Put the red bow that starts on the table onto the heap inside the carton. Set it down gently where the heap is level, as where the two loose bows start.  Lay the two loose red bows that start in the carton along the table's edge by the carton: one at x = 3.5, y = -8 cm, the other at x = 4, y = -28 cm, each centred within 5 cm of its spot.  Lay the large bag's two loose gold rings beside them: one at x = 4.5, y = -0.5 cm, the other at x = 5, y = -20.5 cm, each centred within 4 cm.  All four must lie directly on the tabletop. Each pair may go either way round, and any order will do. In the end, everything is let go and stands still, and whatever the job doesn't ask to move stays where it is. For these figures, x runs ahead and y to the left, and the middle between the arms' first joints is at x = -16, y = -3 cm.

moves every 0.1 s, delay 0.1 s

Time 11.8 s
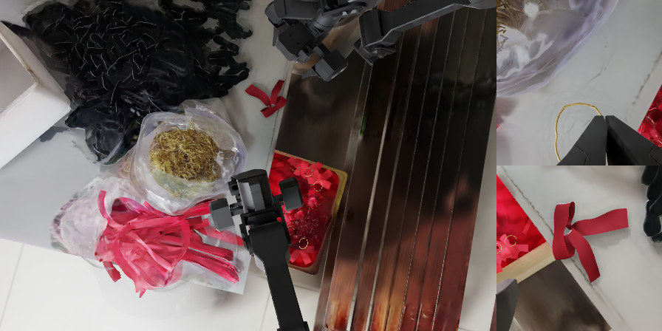C584 R521793334464588468435501576086 L501818268488590541596499528000

L500512500
L501512499
L501513499
L500508500
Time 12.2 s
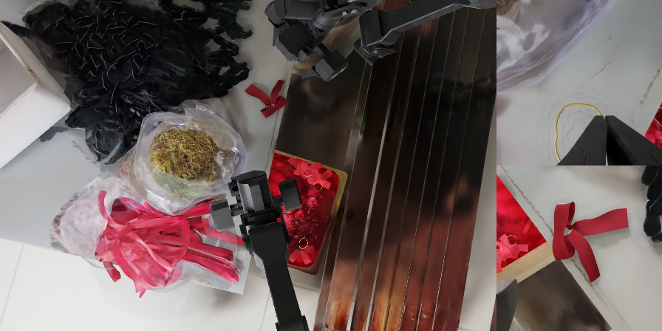C584 R521793334464588468435501576086 L501823268488590541596499528000

L500508500
L500509499
L500508500
L501507500
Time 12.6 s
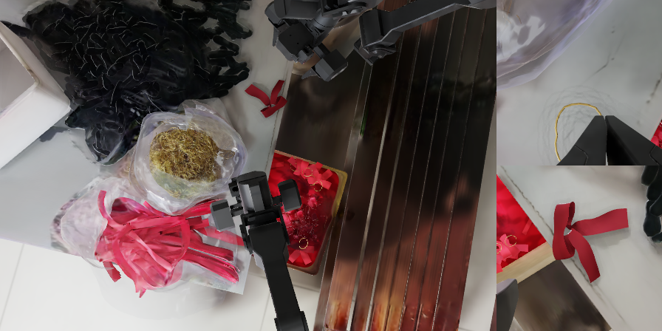C584 R521793334464588468435501576086 L501826268488590541596499528000

L500508500
L501507500
L501505499
L501502500
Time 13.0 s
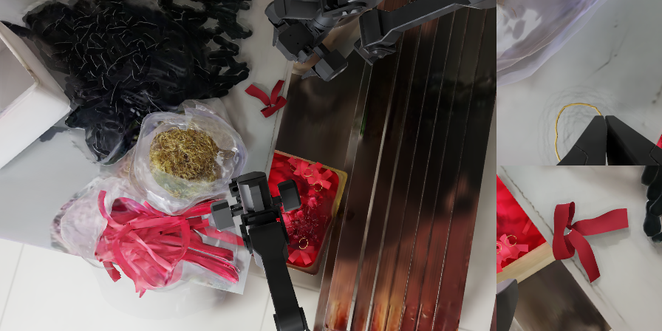C584 R521793334464588468435501576086 L501828268488590541596499528000

L500501500500500500515
L500501499500500500515
L500501499500500500514
hold
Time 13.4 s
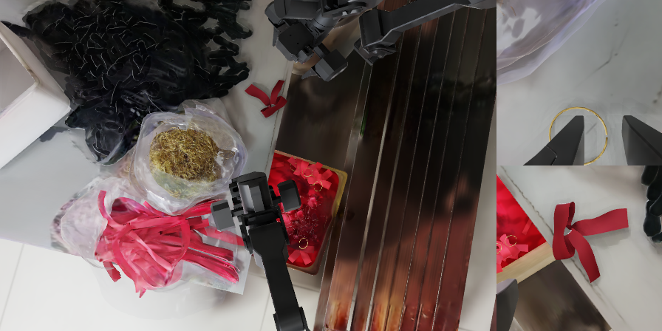C584 R521793334464588468435501576086 L501829268488590541596499528017

hold
hold
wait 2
L500496501
L500492500
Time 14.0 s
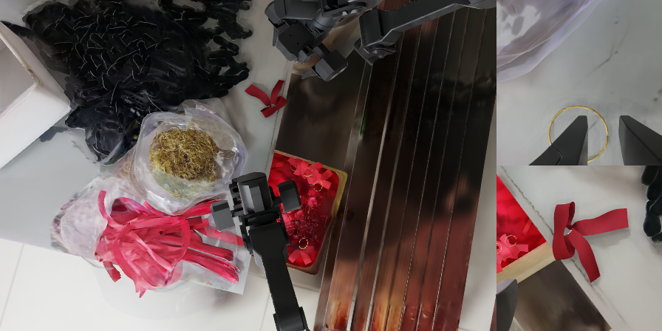C584 R521793334464588468435501576086 L501829267488591541596500528015

L500489501500500500507
L500489501500500500507
L500489500500500500529
L500489500501500500524
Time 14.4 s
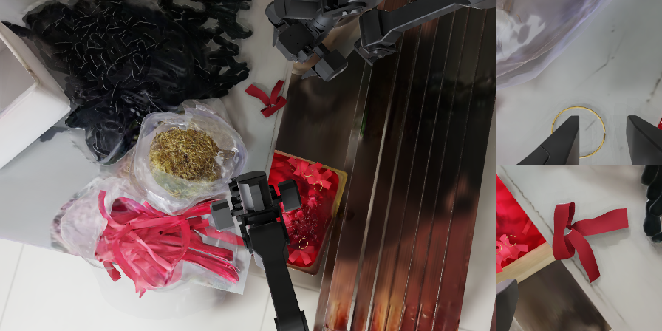C584 R521793334464588468435501576086 L501825268488591540596500528028

L500493501501500500513
L499497501
hold
hold
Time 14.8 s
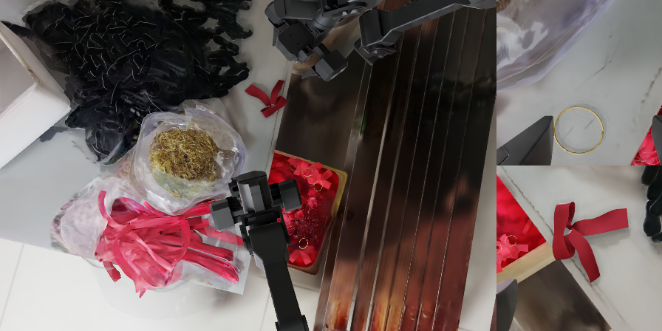C584 R521793334464588468435501576086 L501823268488590541596500528047

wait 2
L504500496500498500500
L514503485499494499500
L524507471498490498500
L529510461497487498500
L527511458498485498500
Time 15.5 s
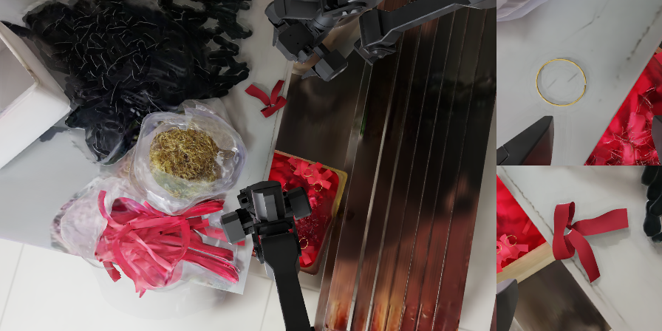C584 R521793334464588468435501576086 L507824260486591538593499537047

L521510462499487499500
L512507474499491499500
L505503489500497500500
L501500498
